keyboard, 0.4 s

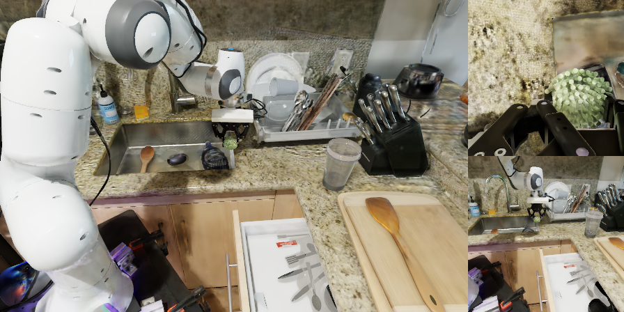R -13 571 827, -1 100 -2, -100 -1 3, 50. Camera 779, 0 61 80, 100 0 0

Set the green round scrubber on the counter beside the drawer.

> d48 r1 s33 e1 x40
